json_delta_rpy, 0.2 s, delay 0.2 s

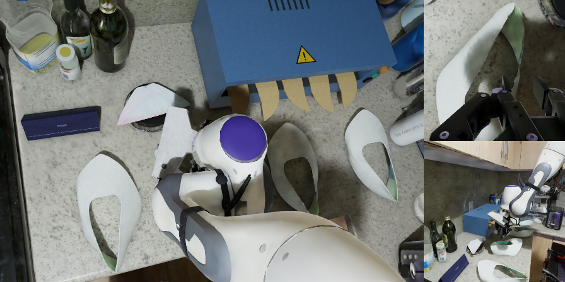R 511 32 108, 17 1 -98, 96 -23 17, 33. Camera 301 203 953, 27 -23 -94, -6 -97 22

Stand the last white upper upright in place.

{"arm": {"position": {"x": 2.2, "y": 5.5, "z": -0.5}, "rotation": {"roll": -0.5, "pitch": -0.4, "yaw": 0.9}, "grip": 0.36}}
